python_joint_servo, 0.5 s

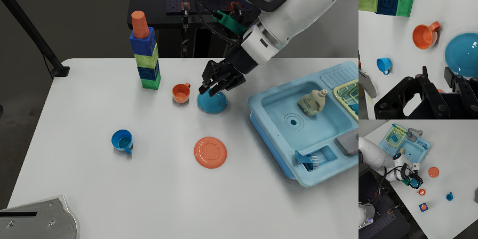R joints 52 47 -43 -137 -32 170 40, 480 -53 94, 13 -57 -81, -14 80 -58, 37. Camera 813 -144 558, -46 1 -89, 3 100 0
arm.servo_j([0.899, 0.826, -0.748, -2.387, -0.559, 2.962, 0.704])
arm.gripper.move(0.037)

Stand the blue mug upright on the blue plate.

arm.servo_j([0.387, 0.720, -0.537, -2.280, -0.561, 3.001, 0.351])
arm.gripper.move(0.051)
